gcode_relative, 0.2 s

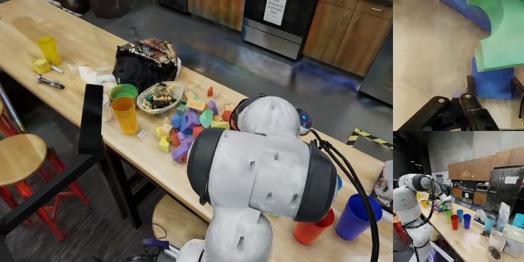R 469 107 19, 11 41 -90, 98 -22 2, 35. Camera -196 -18 871, 61 31 -73, 44 -90 -1

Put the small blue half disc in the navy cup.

G91 G1 X0.0 Y-14.6 Z8.2 A0.0 B0.0 C0.0 S0.0
